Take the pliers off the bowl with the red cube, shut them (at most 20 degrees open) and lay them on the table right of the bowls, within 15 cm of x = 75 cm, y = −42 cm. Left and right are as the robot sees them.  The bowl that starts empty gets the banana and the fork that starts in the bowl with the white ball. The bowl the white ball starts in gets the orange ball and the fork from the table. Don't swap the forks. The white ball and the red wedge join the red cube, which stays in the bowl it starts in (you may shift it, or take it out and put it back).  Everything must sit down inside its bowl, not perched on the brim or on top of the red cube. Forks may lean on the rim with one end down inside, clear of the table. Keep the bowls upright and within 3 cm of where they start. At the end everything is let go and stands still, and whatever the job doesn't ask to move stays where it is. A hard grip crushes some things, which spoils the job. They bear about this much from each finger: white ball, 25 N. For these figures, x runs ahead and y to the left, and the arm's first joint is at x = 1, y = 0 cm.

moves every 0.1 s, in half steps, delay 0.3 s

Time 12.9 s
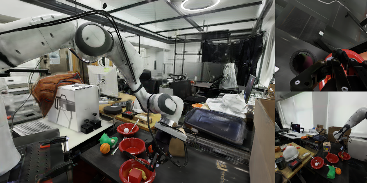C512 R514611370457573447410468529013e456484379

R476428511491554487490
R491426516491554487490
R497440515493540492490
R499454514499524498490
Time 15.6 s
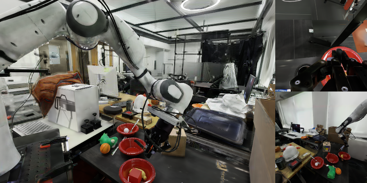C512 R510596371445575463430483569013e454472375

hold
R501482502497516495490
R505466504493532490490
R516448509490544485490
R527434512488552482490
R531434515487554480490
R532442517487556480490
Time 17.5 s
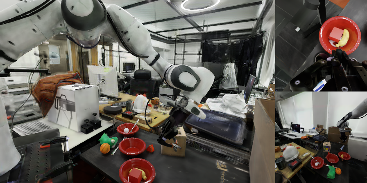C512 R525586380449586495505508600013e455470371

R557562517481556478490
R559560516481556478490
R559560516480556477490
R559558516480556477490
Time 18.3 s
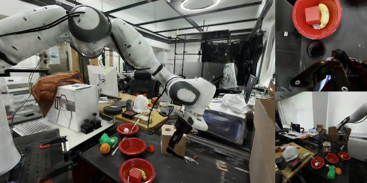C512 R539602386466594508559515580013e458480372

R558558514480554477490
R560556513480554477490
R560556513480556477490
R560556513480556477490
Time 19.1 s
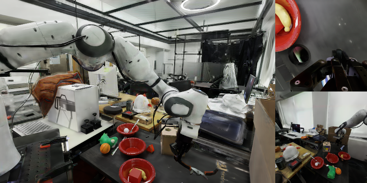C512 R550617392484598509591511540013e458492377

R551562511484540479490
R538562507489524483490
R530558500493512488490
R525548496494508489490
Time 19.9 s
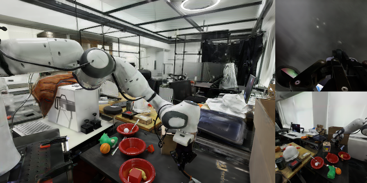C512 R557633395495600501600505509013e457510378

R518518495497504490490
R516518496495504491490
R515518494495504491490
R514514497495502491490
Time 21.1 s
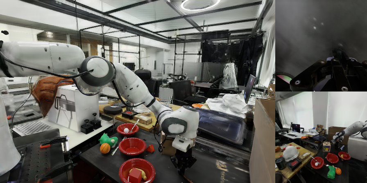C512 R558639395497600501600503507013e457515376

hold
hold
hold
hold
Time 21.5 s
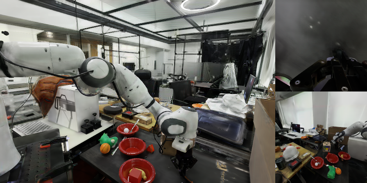C512 R559640394500600500600500506013e457516375

hold
R497498499500500500516
R497498499500500500516
R497498499500500500516
R495500498499500503508
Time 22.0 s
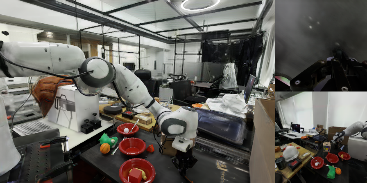C512 R559640394500600500600500506013e457516375

R495500498
R495500498
R495500498
R495500498
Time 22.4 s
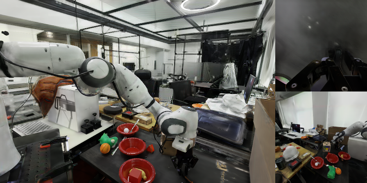C512 R560640394501600500600499506030e457516375

R495500498
R495500498
R496500500
R489470497
R480442493
R470428491500488500500
R462424493500476500500
R453436494502462499500
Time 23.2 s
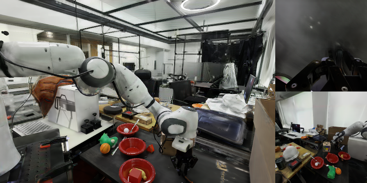C512 R559639394499600500600501506030e457514376

R447452490502452499500
R441468489502446499500
R440476490502444499500
R441476491504442498500
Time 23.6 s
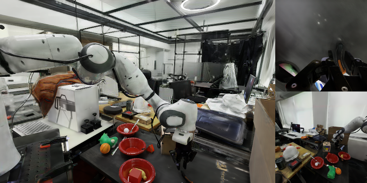C512 R556630394499600499598501520030e456502380

R442474493504440498500
R442470493503440496536
R443468492503440496536
R443468492503442496533
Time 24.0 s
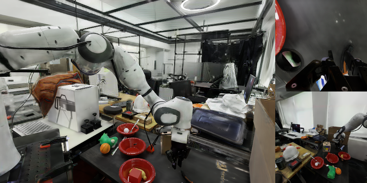C512 R550628393498600499591502542030e455494382

R443468492504442498523
R445468491503442496515
R447466490504440495506
R447466490504440495500
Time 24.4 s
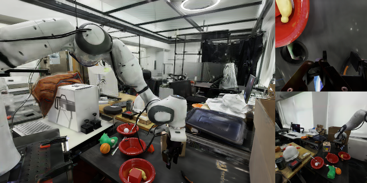C512 R543626392498600499575502566055e454486383

R449466489505440497500
R450466488505442497500
R453466489505442497500
R455466488504442495500
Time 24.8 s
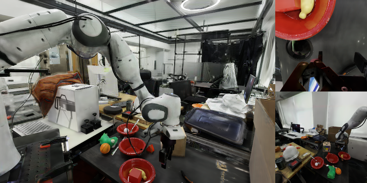C512 R536623392498600498553503584065e452479383

R455466488504442495500
R455466488504442495500
R455466488504442495500
R455466488506442494500
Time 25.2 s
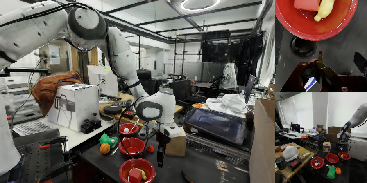C512 R529621391497600498528503596065e451472381

R455466488506442494500
R457466487506442494500
R457464487504442495500
R458464486504442495500
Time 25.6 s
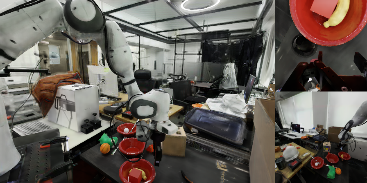C512 R523619391497600498500502600065e449466378

R459464488504442495500
R459464488506442494500
R459466488506442494500
R459466488506442494500
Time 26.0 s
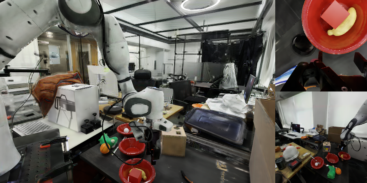C512 R516616390497600498472501596065e448461375

R461466487506442494500
R461464487506442494500
R462464489506444494500
R475468491506458494500
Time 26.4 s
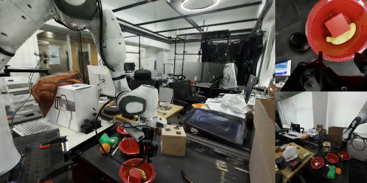C512 R510614389497600498446500584065e446456372

R477470492506462494500
R483472493505466493500
R485474492505466493500
R487476493505472493500
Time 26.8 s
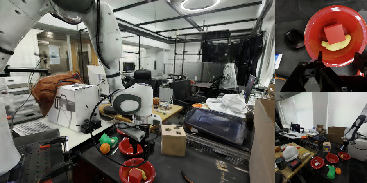C512 R504611388496600498427499569065e445452368

R491470496506464494500
R496462500506456494500
R502464499505464493500
R505470497505478493500
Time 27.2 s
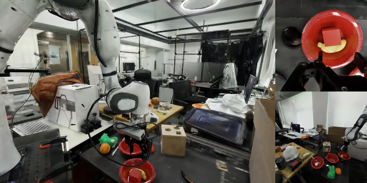C512 R500610388496600497418498557065e444450367

R504476495506488494500
R505482497506494494500
R507486496504496495500
R507486496504496495500
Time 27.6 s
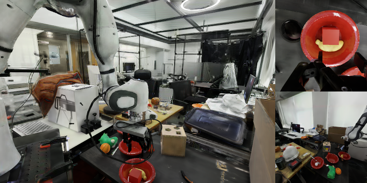C512 R499607388497600498410498544065e443447365

R508486498504496495500
R504490500
R502494499
hold
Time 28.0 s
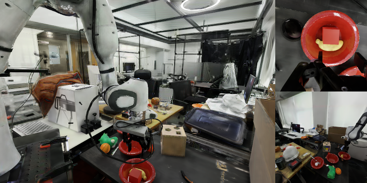C512 R500606388498600499409498542065e442447364

hold
hold
hold
hold
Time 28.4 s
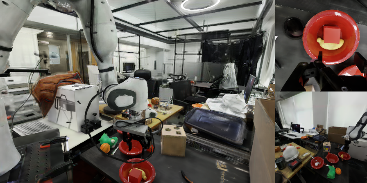C512 R500605388499600500409499541065e442446363

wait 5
R503532494
R504560486
R505574484
R505594479
R507606480
R511600483
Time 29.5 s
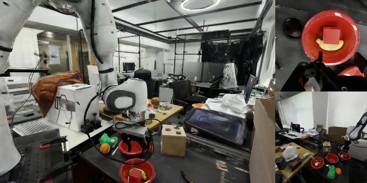C512 R499607387499600500409499541065e443447363

R514600488
R516600491
R511592492
R505584493
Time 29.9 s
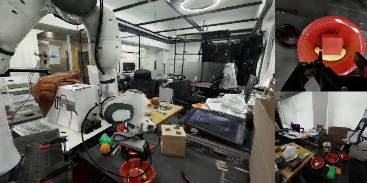C512 R497619384498600500409498542065e449456364

R505562493
R508540493
R513522495
R515512494
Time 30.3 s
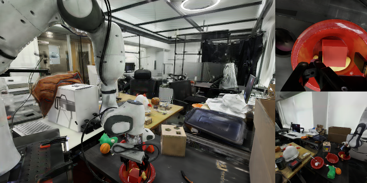C512 R497630384498600501409498542065e454465365

R513510495
R511510494
R506510494497498499460
R503510496497498499460
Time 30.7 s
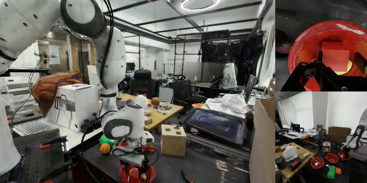C512 R497633384499600501409499542065e456468366

R502508499500498500460
R501504502500500500460
R499502503500500500460
R499502503500500500460
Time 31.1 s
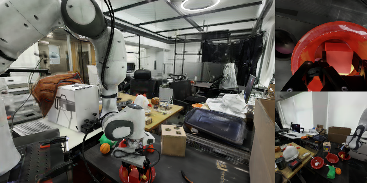C512 R498634383499600500409499541050e456468366

R499502503500500500460
hold
hold
hold
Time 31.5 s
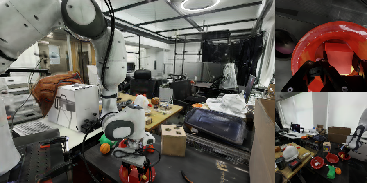C512 R498634383499600500409499540048e456468366

hold
R490478494
R482454487
R477422487
R472390490
R456364508
R437350527
R435378524
R433402527
R441428521498502505490
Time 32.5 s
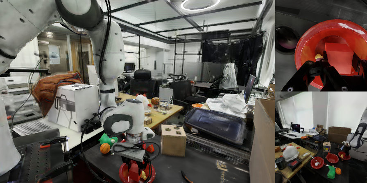C512 R498626384501600501408501540048e453461365

R448446517498504505490
R455454513498504505490
R460458510498504505490
R465458507497504504490
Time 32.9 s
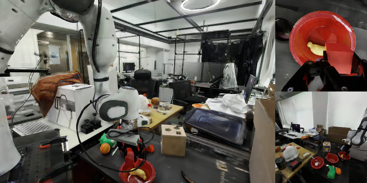C512 R492615390502600501408501539048e445452367

R467458507497504504490
R469458506497502504490
R468458504496502505490
R470460498496504505490
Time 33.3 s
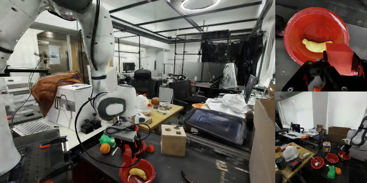C512 R490613393501600501408501540048e443450368

R474462494497504504490
R477466487497504504490
R480468484497504504490
R481468483497504504490
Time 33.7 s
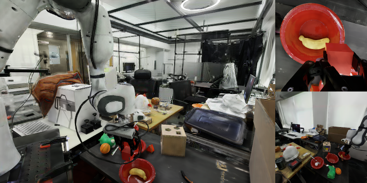C512 R488612396501600501408501539048e442449369

R481468483497504504490
R486470487
R492472493
R497480499
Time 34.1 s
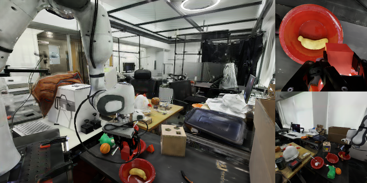C512 R487611395500600500408500540048e441448369

R501490502
hold
R502506504
R502508504
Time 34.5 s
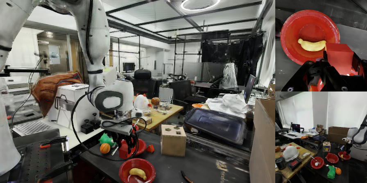C512 R485607394500600500409500541048e438444368

R502508504
R502508504
R502508504
R504508503
R504508503
R505506502
R506506503
R508504502
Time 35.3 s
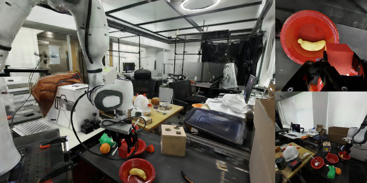C512 R485607394499600500409500541048e438444368

R506502503
R505500502
hold
hold
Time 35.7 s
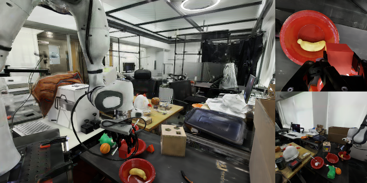C512 R485608394499600499409500541048e438444368

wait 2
R479500520
R457500542
R442498557
R433510569
R433522573
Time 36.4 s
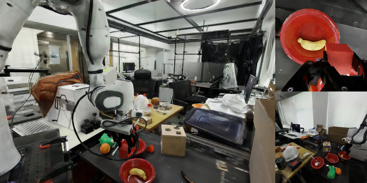C512 R485608395499600500408500540048e438445369

R443526563
R459552543
R474572523
R488584511
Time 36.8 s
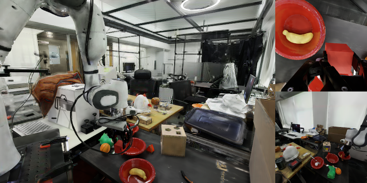C512 R477609405499600500408499539048e436446375

R498588505
R504582503
R507568505
R505554504
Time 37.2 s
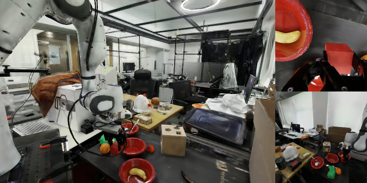C512 R471618410499600500408499539048e437452381

R504542503
R501534502
R500528500
R498524501
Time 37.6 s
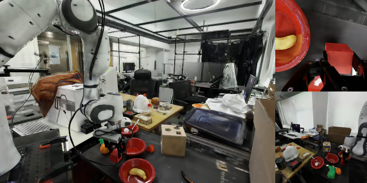C512 R471628410498600500408499539048e441460385

R498522501
R498520501
R498520501
R500514500
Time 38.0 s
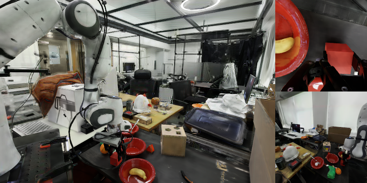C512 R470632409499600500408499539048e443464386

R500510500
R501504502
hold
hold
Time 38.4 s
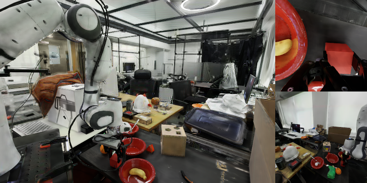C512 R470634409499600500408499539048e444466387

hold
hold
hold
hold
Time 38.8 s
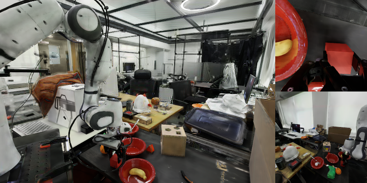C512 R470634409499600500408499540049e444467387

hold
hold
hold
hold
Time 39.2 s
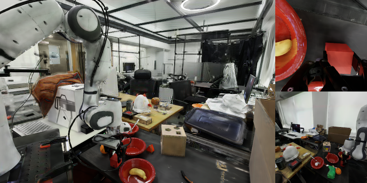C512 R470634410500600500409500541049e443467388

hold
hold
R499500498501500502515
R499500498501500502515
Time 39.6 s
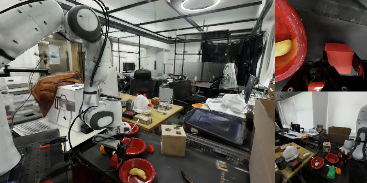C512 R470634409500600500409500541049e443467388

R499500498501500502515
R499500498501500502509
hold
hold
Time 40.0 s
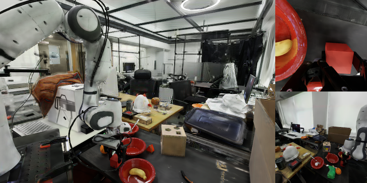C512 R470634409500600500409500541059e443467388

hold
R497500504
R497500504
hold
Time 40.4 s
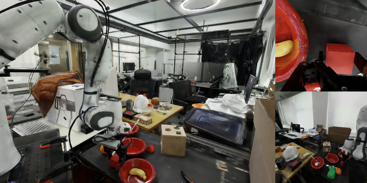C512 R471634409500600500409500541063e444467387

hold
R492472493
R483446486
R498418488500504500500
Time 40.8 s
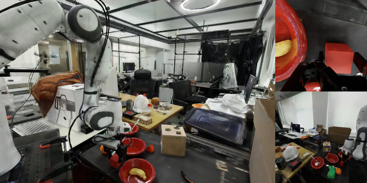C512 R470634409499600500409499541063e444467387

R510394490500508500500
R522402486503522501500
R525418479505536504500
R525442470506548506500
